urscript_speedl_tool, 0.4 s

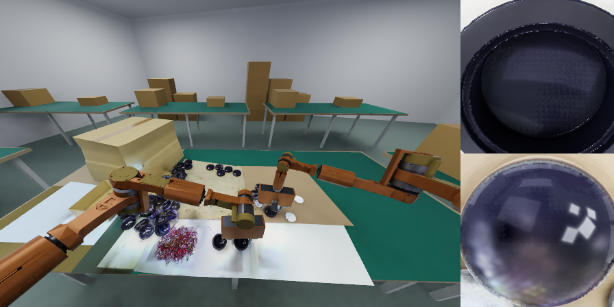R 214 608 409, 0 100 -1, -99 0 17, 79. L 46 605 258, 0 100 -1, 100 0 2, 62. Base. Camera 635, 0 54 84, 100 0 0

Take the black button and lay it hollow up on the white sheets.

speedl(in_tool([0.000, -0.001, 0.030, 0.00, 0.00, -0.02]), a=5) # right
rq_move(89) # right
speedl(in_tool([0.002, 0.000, 0.022, 0.00, 0.00, 0.00]), a=5) # left
rq_move(25) # left
set_base([0.000, 0.000, 0.000])
